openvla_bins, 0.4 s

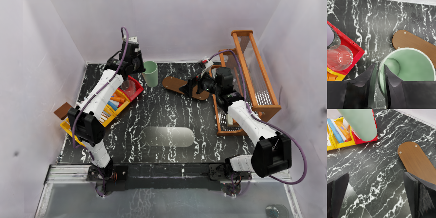R 114 -124 860, -74 -42 53, 67 -52 53, 90. L -111 -211 907, 14 -39 91, 97 -11 -20, 8. Camera 947, -2 -50 -86

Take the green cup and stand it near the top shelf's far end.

115 123 151 148 106 96 255 170 132 121 133 136 158 0
